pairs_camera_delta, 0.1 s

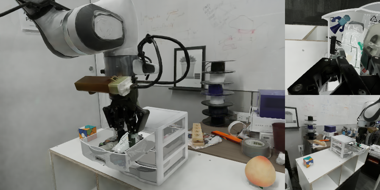R -41 120 509, 4 99 15, -82 -6 57, 32. Camera 357, -5 -98 -18

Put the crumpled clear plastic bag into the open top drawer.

position x=+9 y=+2 z=+12 rotation rx=+0.8 ry=+0.2 rz=-0.5 grip=-32
